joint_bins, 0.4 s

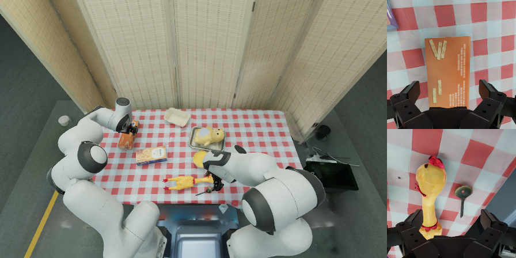R joints 19 -2 4 -160 51 146 2, 299 -67 75, -19 39 -90, -94 -34 4, 85. L joints 60 39 -47 -107 54 128 123, 604 485 102, 1 23 -97, 7 97 23, 85. Camera -83 10 1198, 56 2 -83, 4 -100 0

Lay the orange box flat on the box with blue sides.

131 127 130 124 132 129 125 255 127 128 129 129 128 128 128 255
